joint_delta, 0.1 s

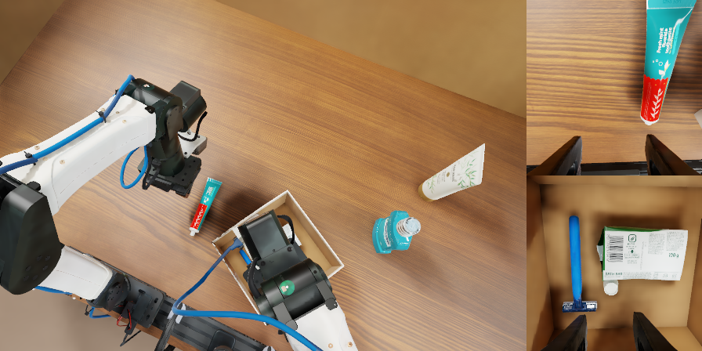R joints 52 84 59 -54 2 -10, 179 -28 113, 14 13 -98, 88 -48 6, 30. L joints -5 98 68 -74 5 -7, 234 215 89, -26 -8 -96, 8 -99 6, 41. Camera 146 -21 778, 26 12 -96, 42 -91 0

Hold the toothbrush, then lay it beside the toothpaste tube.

R549449517607560618512 L657485584474539751501
